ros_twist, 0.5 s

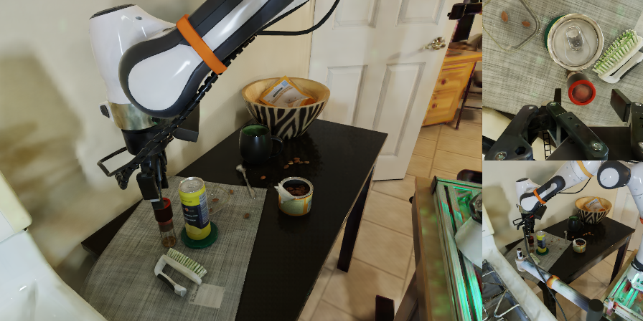R 645 224 146, -3 0 -100, -49 87 1, 64. Camera 281 588 537, 37 -75 -54, -91 -41 -4

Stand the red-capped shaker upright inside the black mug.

twist: {linear: {x: 0.000, y: 0.000, z: 0.000}, angular: {x: -0.01, y: -0.01, z: 0.00}}
gripper: {position: 0.064}
